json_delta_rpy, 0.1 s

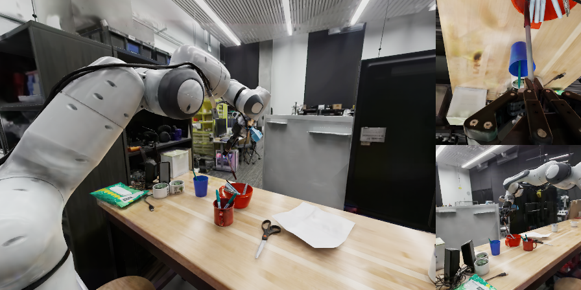R 689 23 240, -13 50 -86, -97 -24 1, 7. Camera -35 -407 447, 82 54 -19, 55 -84 -1

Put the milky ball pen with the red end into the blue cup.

{"arm": {"position": {"x": -4.8, "y": 12.2, "z": 2.8}, "rotation": {"roll": 0.4, "pitch": 0.2, "yaw": 0.0}, "grip": 0.00}}
